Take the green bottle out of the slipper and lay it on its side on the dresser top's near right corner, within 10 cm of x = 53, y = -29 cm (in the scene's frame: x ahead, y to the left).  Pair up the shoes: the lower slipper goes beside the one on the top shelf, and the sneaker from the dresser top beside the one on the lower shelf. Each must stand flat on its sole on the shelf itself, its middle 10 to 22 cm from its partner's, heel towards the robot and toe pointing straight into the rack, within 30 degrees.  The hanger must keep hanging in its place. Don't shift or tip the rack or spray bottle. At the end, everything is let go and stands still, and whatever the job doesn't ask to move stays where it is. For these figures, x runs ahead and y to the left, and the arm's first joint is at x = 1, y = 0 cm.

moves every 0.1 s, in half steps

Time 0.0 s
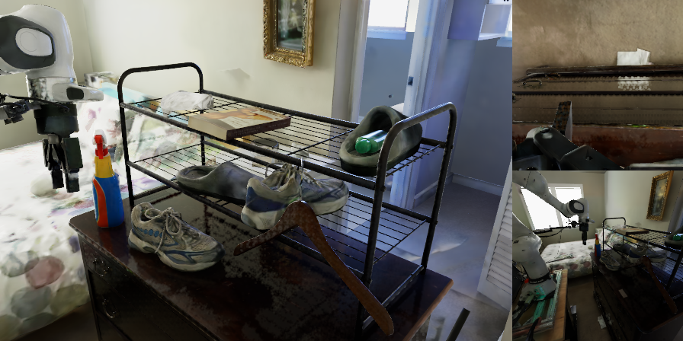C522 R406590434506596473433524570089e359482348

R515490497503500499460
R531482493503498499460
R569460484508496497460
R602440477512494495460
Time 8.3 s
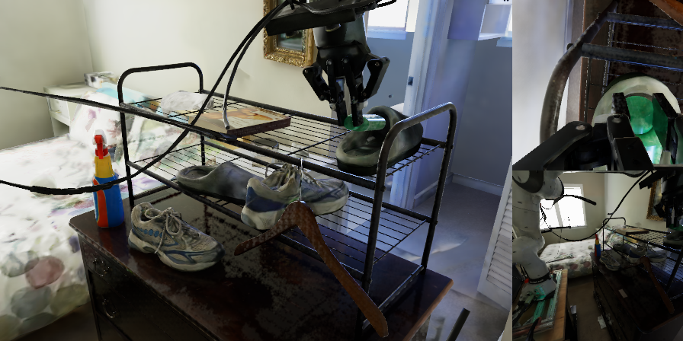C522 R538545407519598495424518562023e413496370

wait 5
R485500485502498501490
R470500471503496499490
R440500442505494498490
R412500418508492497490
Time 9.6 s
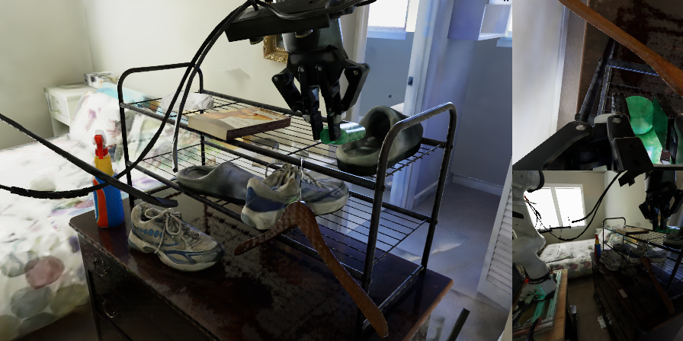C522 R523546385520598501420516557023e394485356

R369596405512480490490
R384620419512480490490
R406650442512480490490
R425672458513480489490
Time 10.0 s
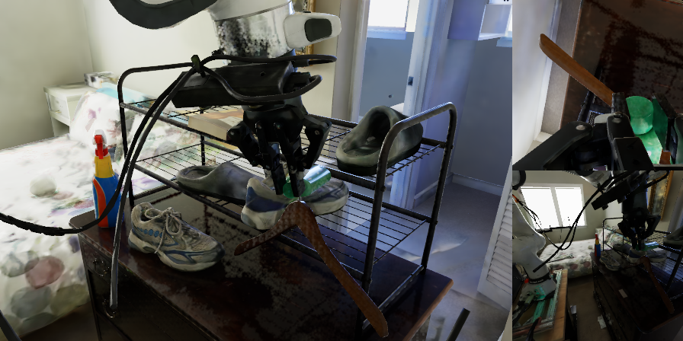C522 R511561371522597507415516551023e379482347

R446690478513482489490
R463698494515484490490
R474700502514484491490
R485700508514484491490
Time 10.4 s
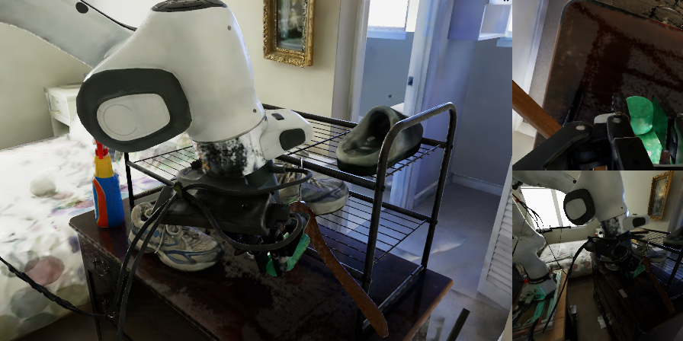C522 R506589368525596515412516544023e381482347

R497690510511486492490
R504680509508488493490
R519672515503492495490
R531670518498496495490
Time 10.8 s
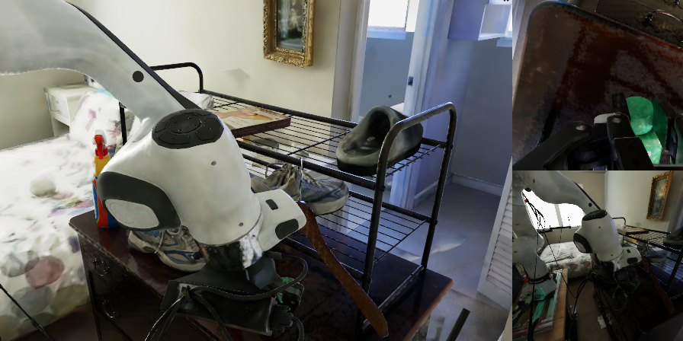C522 R506615370526594524409515539023e396486356

R538652522495500497490
R542638524493502496490
R536610517495502497490
R529588509
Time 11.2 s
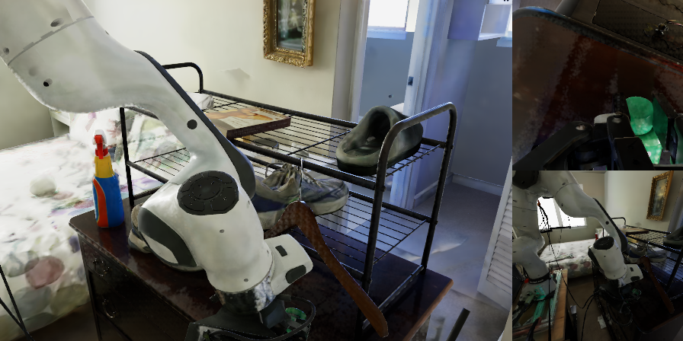C522 R510634375525594523409515538023e411494367

R522566498
R516552495
R510534494
R505520494
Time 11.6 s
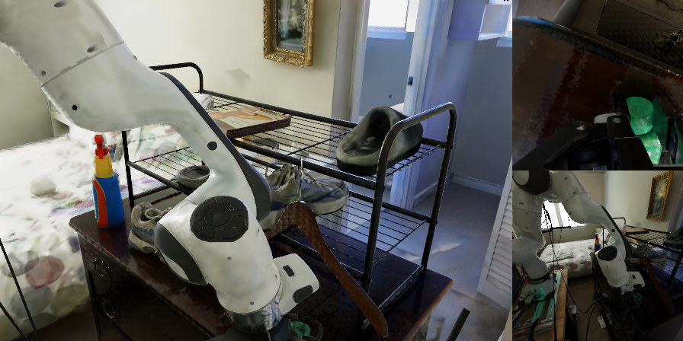C522 R512642375525594523409516538023e418499369

R501510494
R498504495
R497502494
R495504493
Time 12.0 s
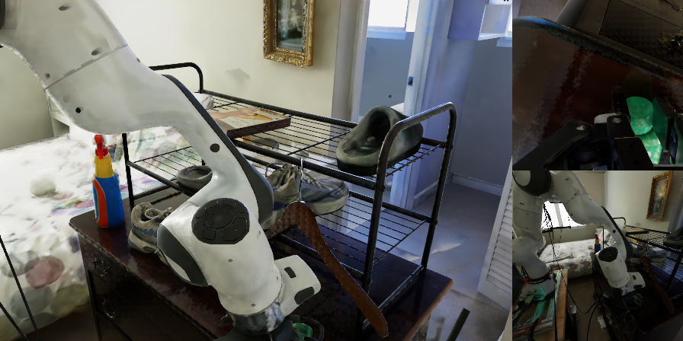C522 R513642375526594523409516538023e419499370

R495504493
R492504494
R491502495
R492500498
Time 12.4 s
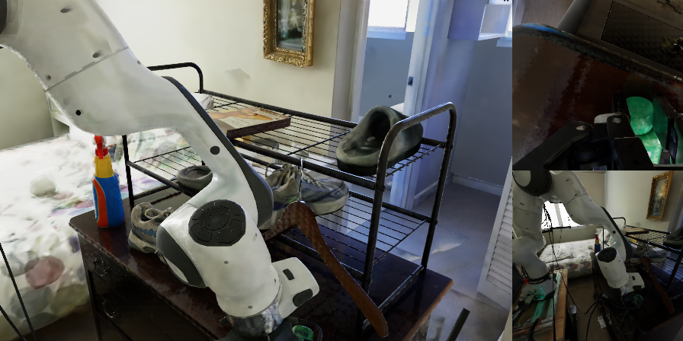C522 R513643374527594522410517539023e419500369

R494500499
R496498500
R497498501
R497498501
R497498501
R497498501
R497498501
R497498501
R497498501
R497498501
R497498501
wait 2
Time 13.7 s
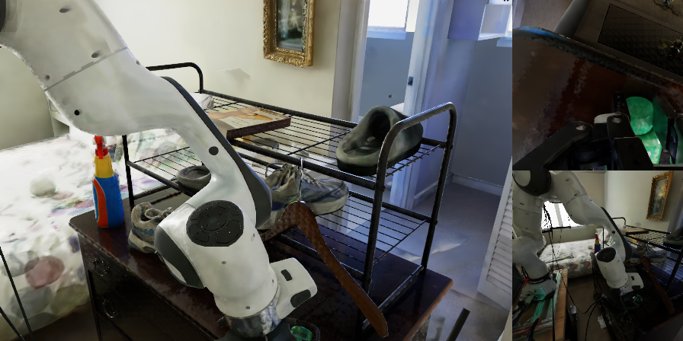C522 R512643374527594522410517539023e419499369

hold
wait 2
R501498503500500500522
R501496503500500500522
R501498503500500500522
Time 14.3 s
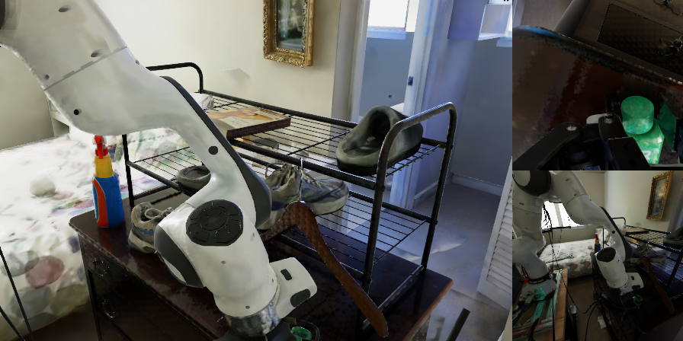C522 R512642374527594522410517539036e419499369

R500498500500500500514
R496482498499504502500
R494466495499508502500
R485426494500518504500
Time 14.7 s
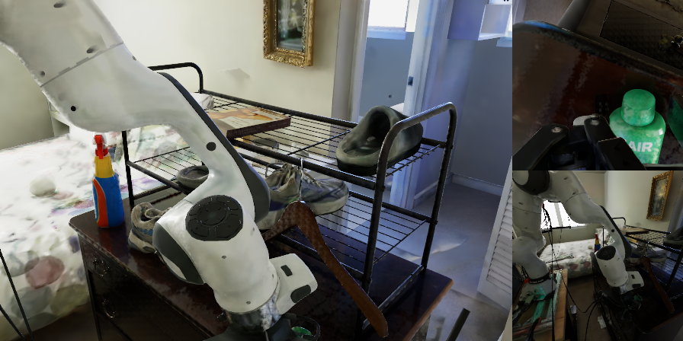C522 R512640374528594521410517540045e416498369

R475394496501526507500
R457376509503532508500
R437370526504536509500
R421384540506534510500
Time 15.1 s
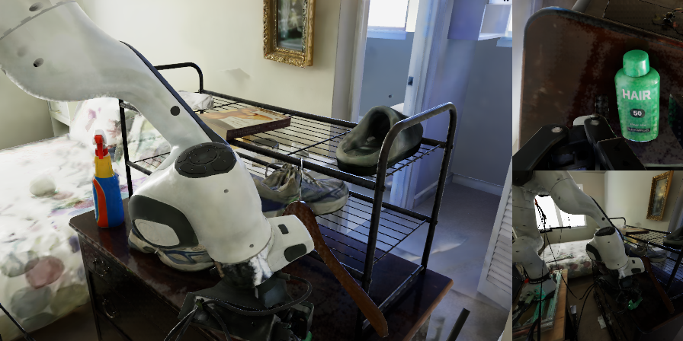C522 R510623375529594516416517551045e404490364

R411400548508534511500
R403406556508534511500
R400406558508536511500
R391400570508542511500
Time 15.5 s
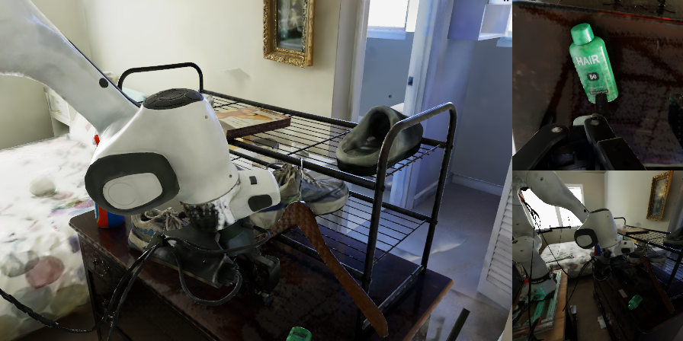C522 R498609385527595514424512564045e388483352

R385392582508546511500
R378396594506548510500
R379402597502548510500
R381420603500550509500
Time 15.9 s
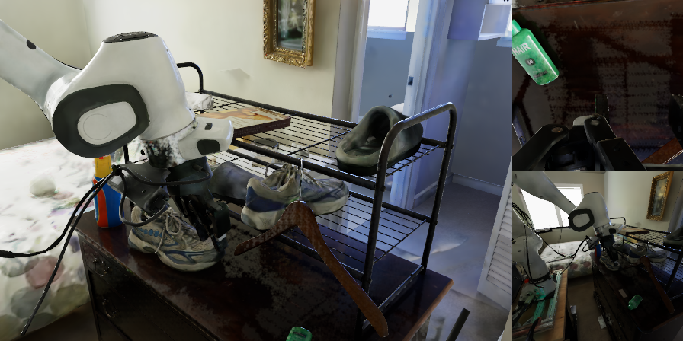C522 R480594402525596513438505578045e371482342

R385436607500550509500
R391450610497550510500
R393456613497550510500
R397458620499550511500
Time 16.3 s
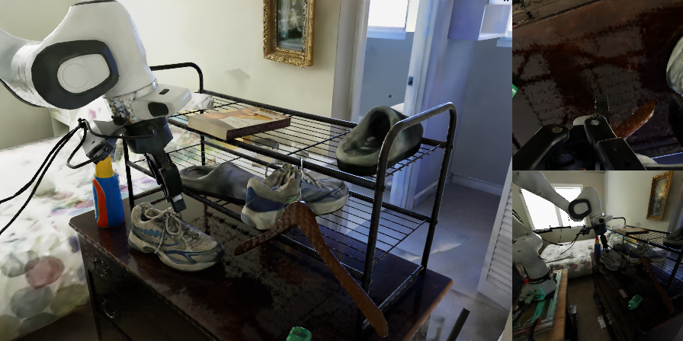C522 R462586420524597508455503589045e362483341

R397454631501550512500
R404454641500550513500
R408456650502550514500
R430468651502548501508
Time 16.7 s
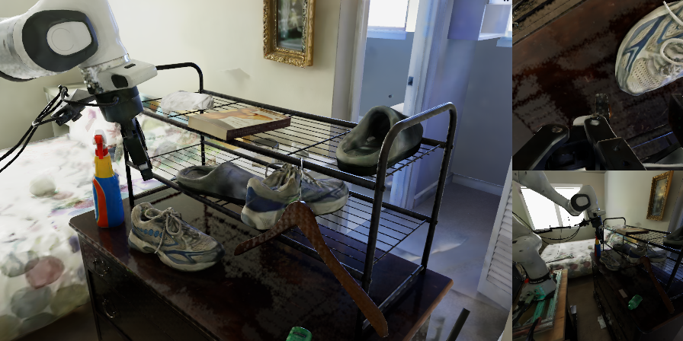C522 R446578439523597506475500597046e360482345

R450482648503544490508
R472496639502538465505
R490502630501532446500
R505506624504528437500
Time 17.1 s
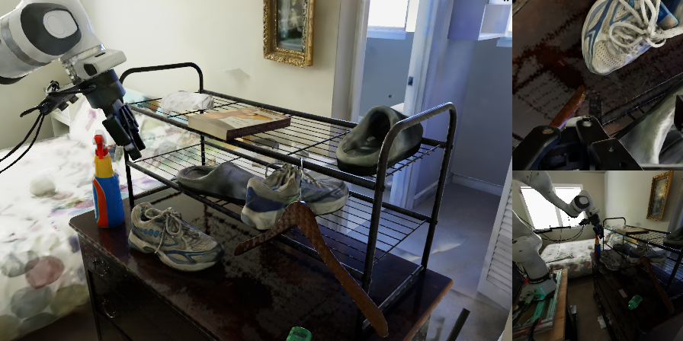C522 R438576457542591501491503600053e362482353

R510508623507526436500
R517508606508520450500
R523508586508518463500
R525506560506514480500
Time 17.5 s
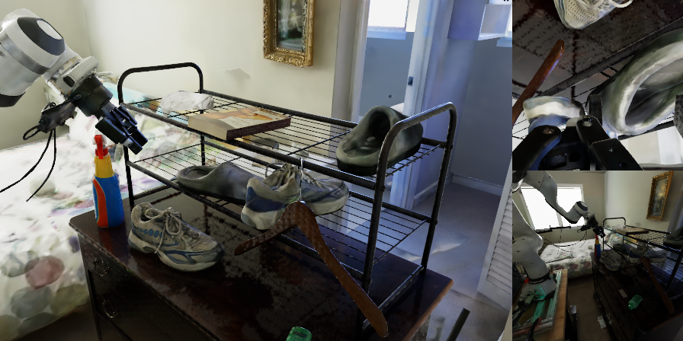C522 R437577470565576500498502600052e366482361

R526502541505512491500
R522500527504510497500
R518498521503508499500
R516500517501508498500
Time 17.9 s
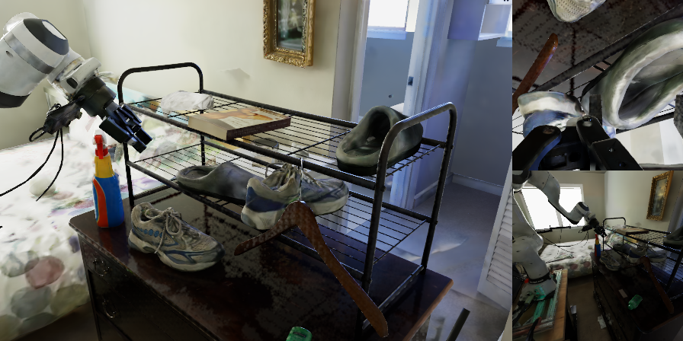C522 R439577472567575500500500600052e369482364

R514500516501506498500
R510504515
R507506513
R505504507
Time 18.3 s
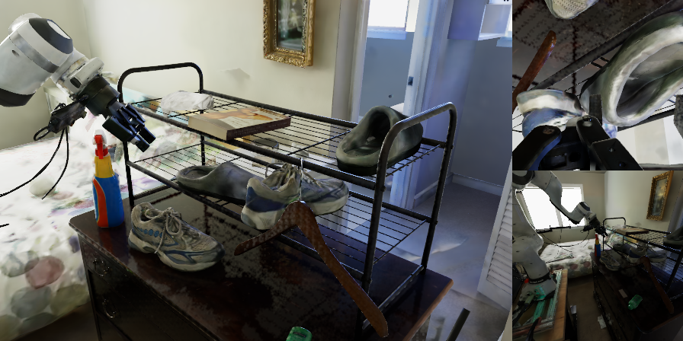C522 R440577474567574498502500600052e372483366

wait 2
R497498496
R497498496
R498498495
R498498495
R498498495
R498498495
R498498495
R498498495
R513510498503500495500
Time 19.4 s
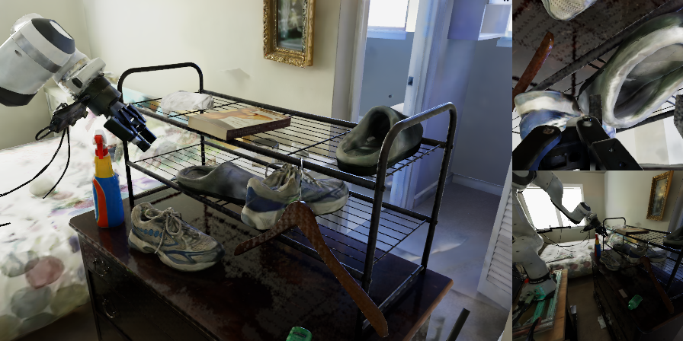C522 R440577475567574498502500600052e373483367

R525522500505498491500
R550550504509498487500
R568574513516496483500
R577592520515494488500
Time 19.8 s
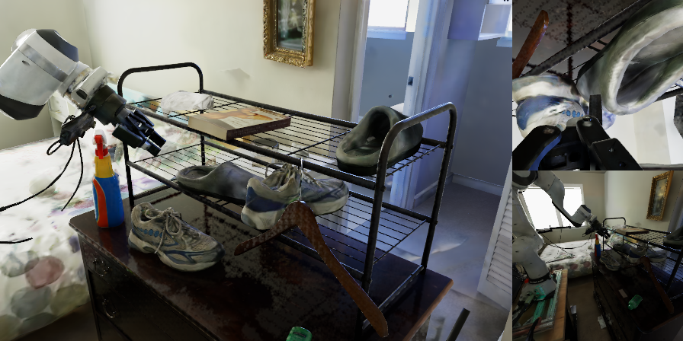C522 R448580474575566501502496600052e375483369

R578600523514494494500
R572596522508496502500
R567588524506498505500
R555572524505498507500
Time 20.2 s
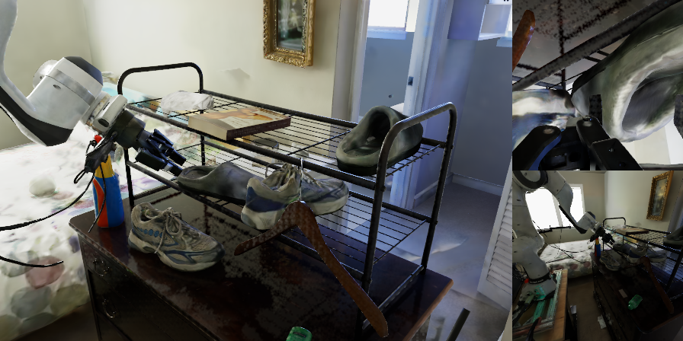C522 R459592473578563504501493600052e385486374

R547560527505496507500
R539552525505496507500
R535548520503496506500
R524538519503498506500
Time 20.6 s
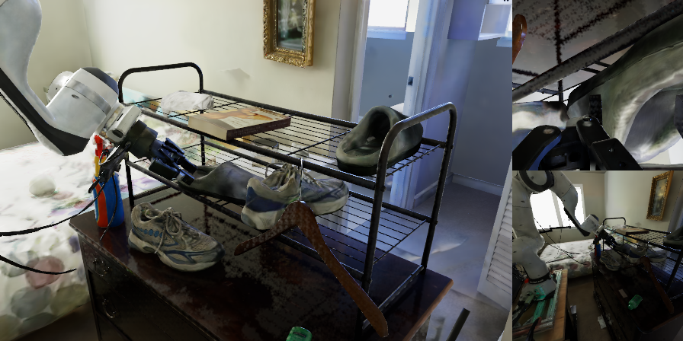C522 R465597474578563504500493600052e391488376

R513530518503498508500
R506524519503498508460
R504520518503498506460
R503518515503498506460
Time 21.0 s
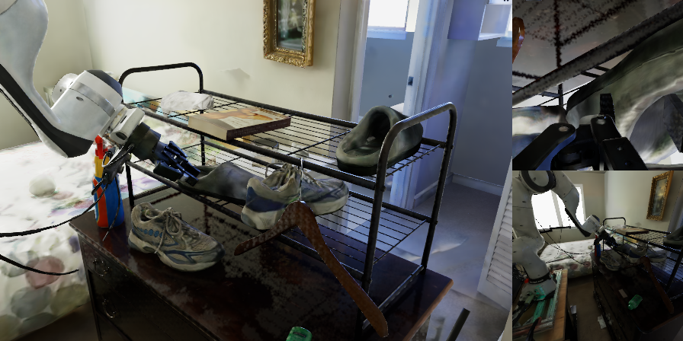C522 R465598475577563504501493600034e392489377

R503518515503496506462
R504518513502498505472
R502516510502498505481
R498518508500498504484
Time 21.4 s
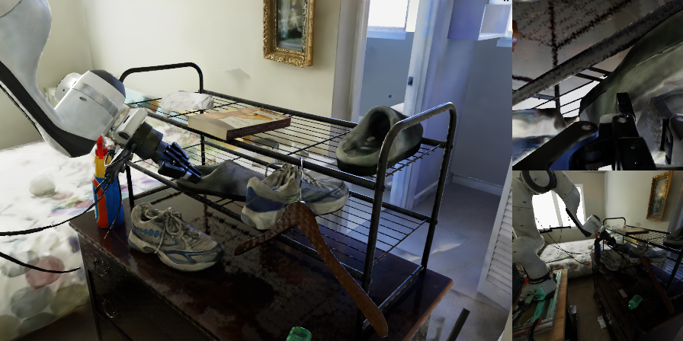C522 R466598476577564505500491600017e393489378

R497516505500498504484
R486504502500498504484
R473494500
R455480492
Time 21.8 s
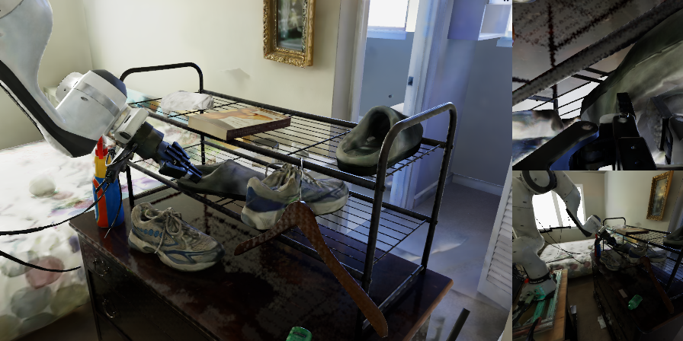C522 R466598477576564506500490600017e393489378

R435468486
R430462479
R432458471
R451460468
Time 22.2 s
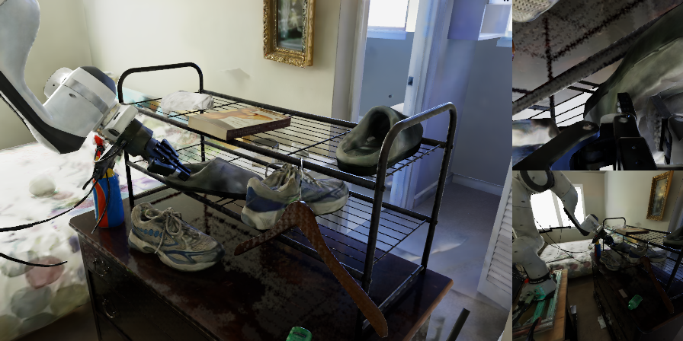C522 R458598478574567508499489599016e390488377

R472462467496500495490
R486464470496502495490
R492466473496502495490
R493468474496502495490
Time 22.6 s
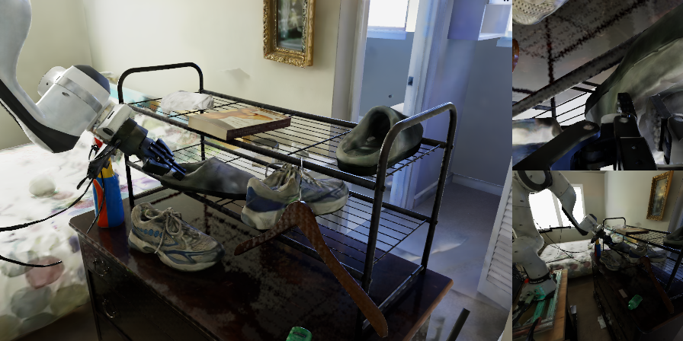C522 R457597477574567508499489599015e387487376

R493468474496502495490
R494468477496502495490
R498472483
R501478489
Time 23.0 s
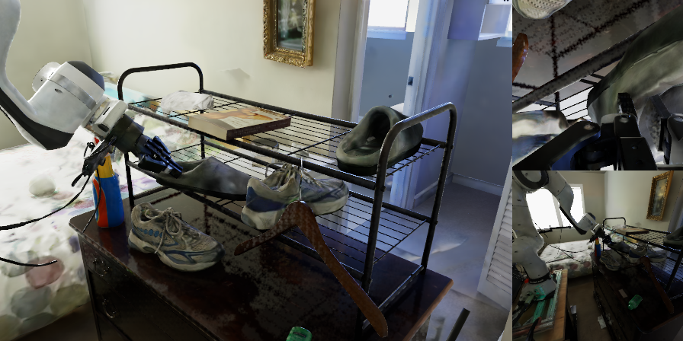C522 R455594475575566507499491600015e385486374

R504486493
R506496497
R504502500
R504504505
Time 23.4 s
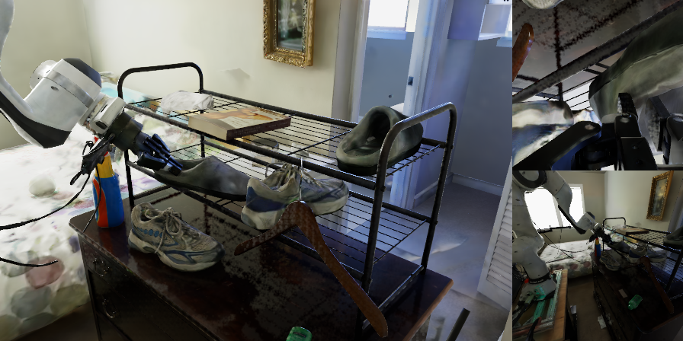C522 R456592473576565506500491600015e383485373

R502504505
R502504505
R501506507
R501506507
R501506507
R501506507
R502504505
R502504505
R502504505
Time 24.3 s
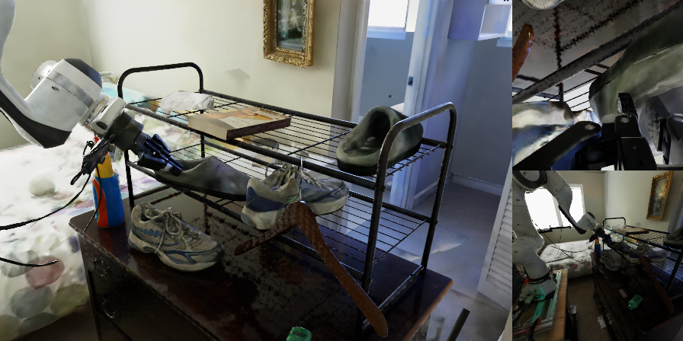C522 R456593474576565506500492600014e384485373

R500502504
R501502503
hold
hold
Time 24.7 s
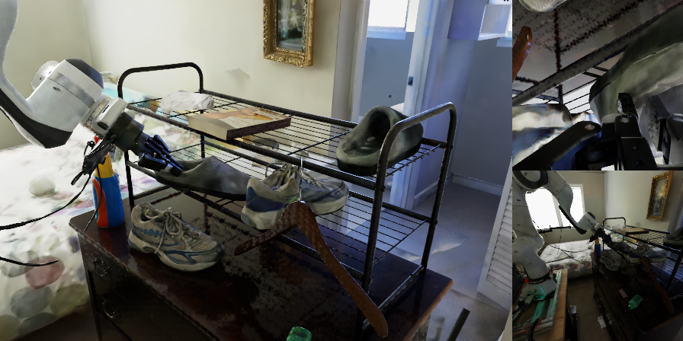C522 R456593474575566506500491600014e384486373

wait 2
R500506500
R503514499
R503520499
R503526499
R503522499
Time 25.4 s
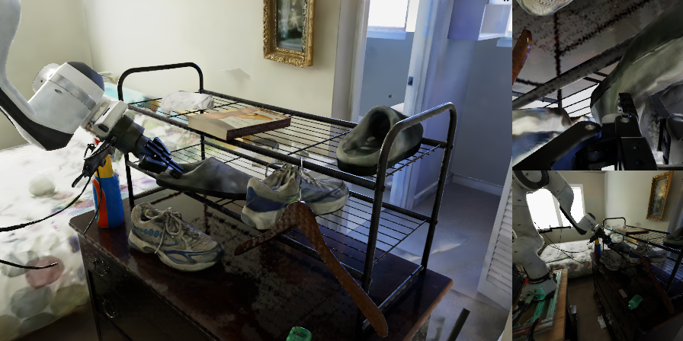C522 R456595474575566506499493600014e385486374

R504516500
R503510499503502499525
R503506499503502499525
R503504499504502497524
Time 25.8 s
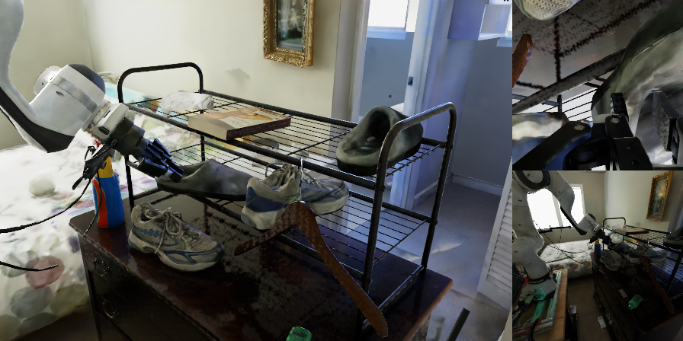C522 R456596474575566505499493600029e386486375

R503502499504502497514
R503502499504502497505
hold
hold
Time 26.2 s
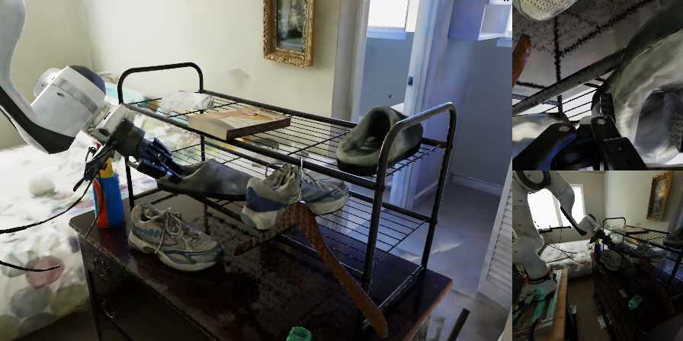C522 R456597474576565506500491600039e386486375

hold
hold
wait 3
R504506500497500505500
R511514501493500510500
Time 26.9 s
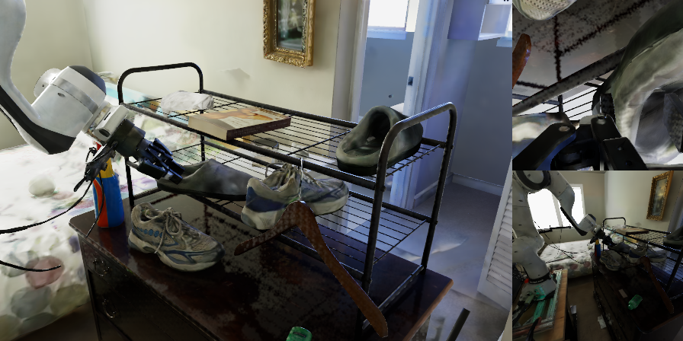C522 R457597474576565506500491600039e387487375

R517520502491500513500
R520524506489500517500
R513520509490500515500
R507514508494500512500
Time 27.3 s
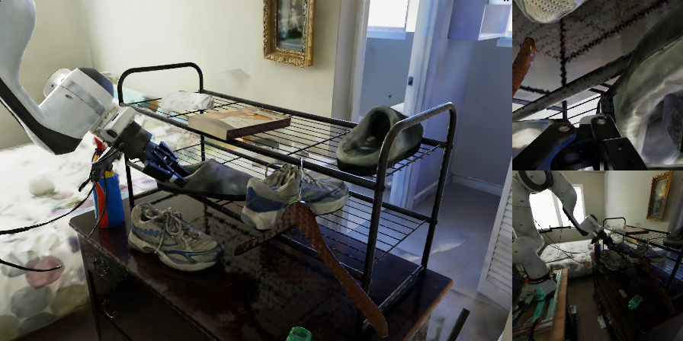C522 R459599474574568503501494600039e389487376

R501510507494498511462
R500506504495498509462
R498502504495498509466
R499502502496500507476
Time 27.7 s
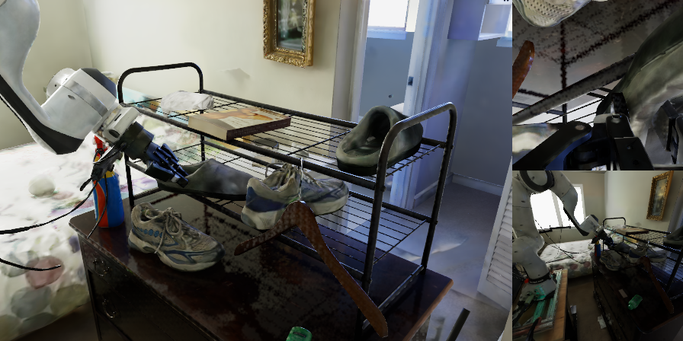C522 R459600474572569502501495600024e390488377

R498502504496498507477
R498504504497498505477
R495494502498498504477
R488482501
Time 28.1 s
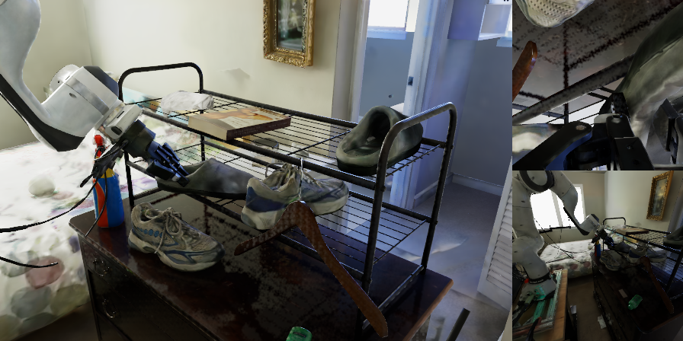C522 R460599474571571501502497600023e390488377

R477470497
R468458492
R466454487
R467452481
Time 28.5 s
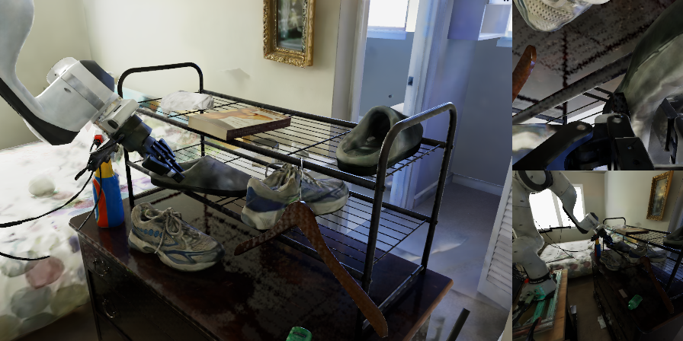C522 R456597475569573501501497600022e388487376

R476460476501500494490
R485470476501500494490
R491476477501500494490
R495480479501500494490
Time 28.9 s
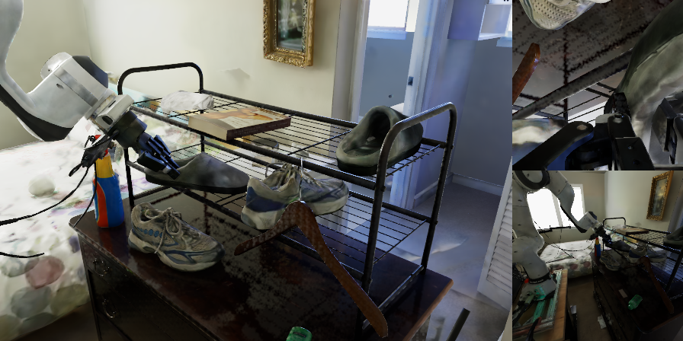C522 R454595474569573501501497600022e386486374

R496480482501500494490
R498480483501500494490
R497480485503500495490
R497486489
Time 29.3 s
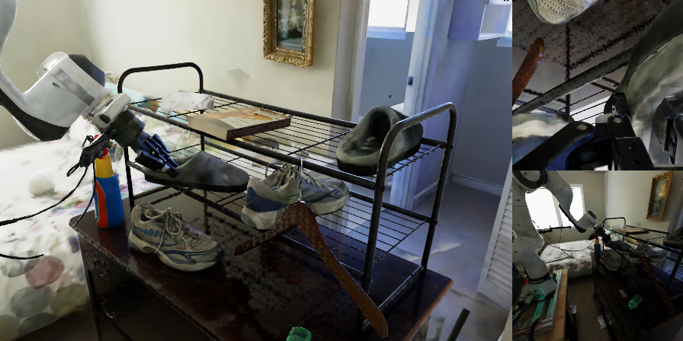C522 R454593473570571501501498600022e384485373

R498492495
hold
hold
R503506504
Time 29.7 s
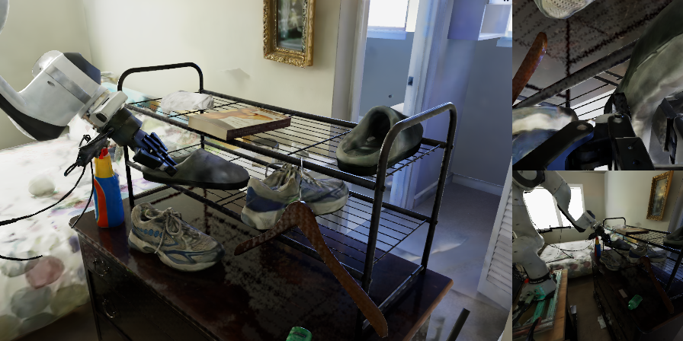C522 R454592472571571502500497600022e382485371

R502506505
R502504505
R500504504
R500504504
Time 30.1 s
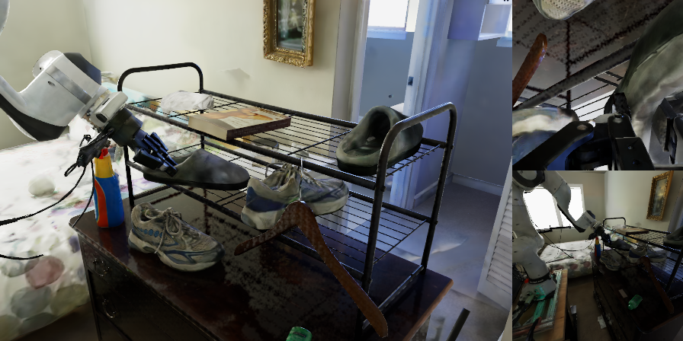C522 R454592472571571502501496600022e382485371

R500504504
R500504504
R500504504
R502502505
R502500505
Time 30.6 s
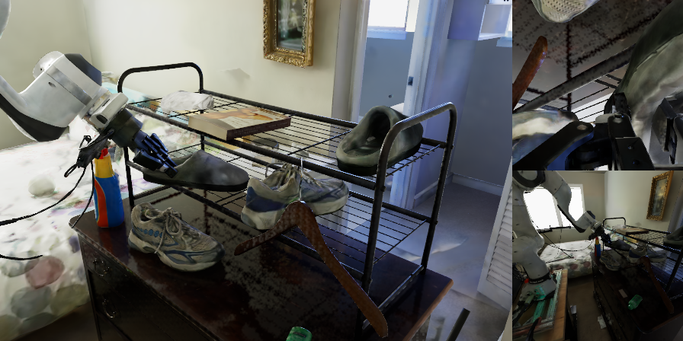C522 R453593472570571502501496600022e382485372

R502498505
R502498505
R502498505
R503498504
hold
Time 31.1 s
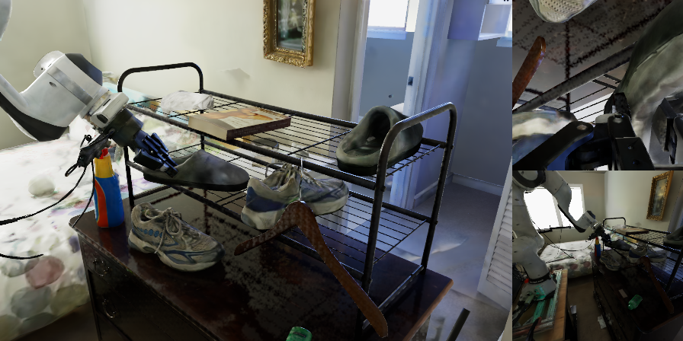C522 R454593472570571502501496600022e382485372

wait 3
R485498485
R469496473
R438494445502496501490
R412490418
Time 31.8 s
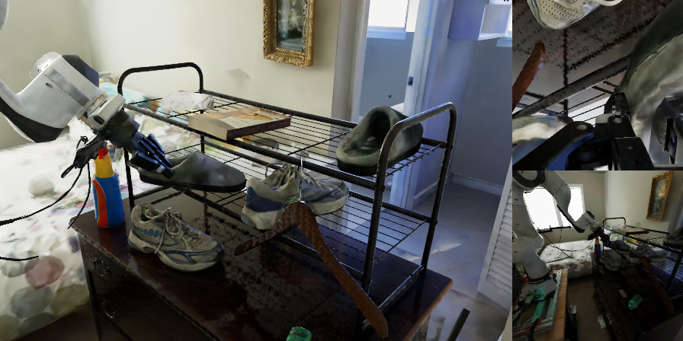C522 R450594471569572503499496600022e380484370

R393484394504496500490
R384474381504496500490
R383470374505496498490
R388468369505494498490
